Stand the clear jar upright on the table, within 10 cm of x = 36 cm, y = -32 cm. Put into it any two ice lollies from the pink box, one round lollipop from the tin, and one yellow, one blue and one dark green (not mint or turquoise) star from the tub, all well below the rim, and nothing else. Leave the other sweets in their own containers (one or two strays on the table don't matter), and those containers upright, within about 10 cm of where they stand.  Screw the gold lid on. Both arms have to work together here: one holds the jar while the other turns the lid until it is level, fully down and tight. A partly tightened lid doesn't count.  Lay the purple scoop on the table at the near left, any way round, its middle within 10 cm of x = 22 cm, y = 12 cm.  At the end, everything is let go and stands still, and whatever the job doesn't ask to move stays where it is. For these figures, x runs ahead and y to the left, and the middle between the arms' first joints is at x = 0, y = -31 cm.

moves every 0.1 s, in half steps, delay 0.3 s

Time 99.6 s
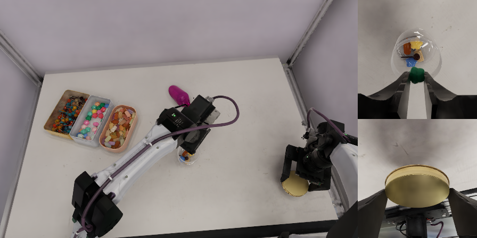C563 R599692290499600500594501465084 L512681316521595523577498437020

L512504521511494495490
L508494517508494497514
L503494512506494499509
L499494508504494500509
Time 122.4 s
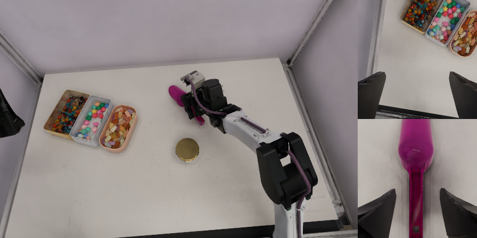C563 R512690368453558566581500558061 L396614308482572568597500525090

R494552499504500500494
R494550495500500500491
R497548492498498500495
R497538490496498500484
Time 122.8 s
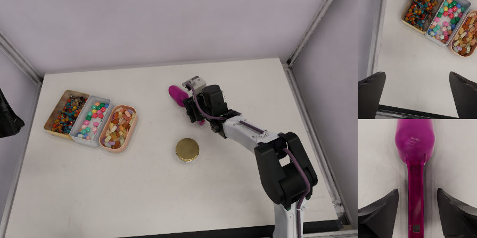C563 R513695367454557567582500557050 L396614308482572567597500526090

R497530492498498500487
R497532492496500498460
R499534490496500498467
R499532490496500498479
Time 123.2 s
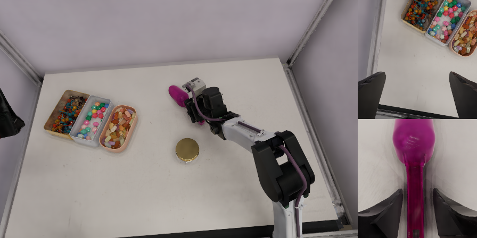C563 R513697367454557568582500557037 L396614307482572567597500526090

R499530488494498497480
R501504486492498497479
R504478484490500495490
R504452484490500495490
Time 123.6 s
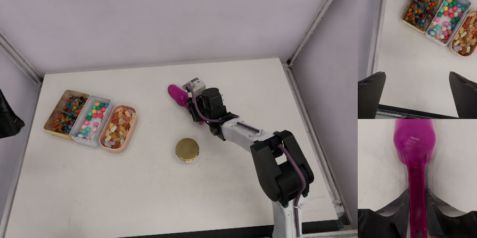C563 R512697368453555569582500557022 L396614307482572567597500526090

R505428486490500495490
R503418486492500497490
R503410492
R500412500
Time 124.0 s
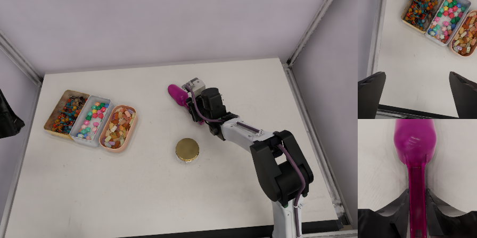C563 R512697368453557568582500557021 L396614307482572567597500526090

R497416506508500503490
R495418510510500505490
R495418512512500505490
R495418514512500505490
